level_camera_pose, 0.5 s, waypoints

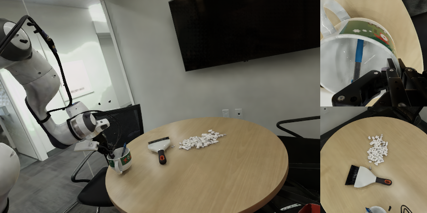R -375 432 855, 15 96 24, -92 5 39, 9. Camera 514, -6 26 96, 97 24 0
R406608464515596524408505539009

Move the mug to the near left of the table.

R404607455515596525408505538000
